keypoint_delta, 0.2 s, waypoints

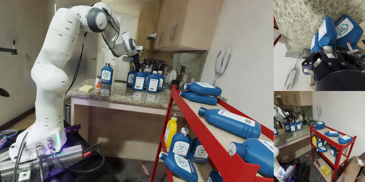R 62 145 1229, 52 79 33, -53 0 85, 40. Camera 342, 4 27 96, 99 -15 0

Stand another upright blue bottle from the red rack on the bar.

R501504502481500533523500466
